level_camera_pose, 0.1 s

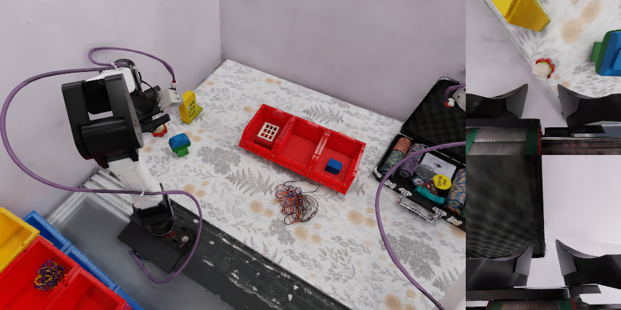R 747 466 483, 63 18 75, 12 -98 13, 49. L -277 624 588, 20 90 39, 35 31 -88, 70. Camera 706, 0 81 58, 100 0 0
R687617371563518575512402513049 L431656397520590539535531412070

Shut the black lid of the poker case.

R687625371563523574515403517050 L431660401520588542533534412070
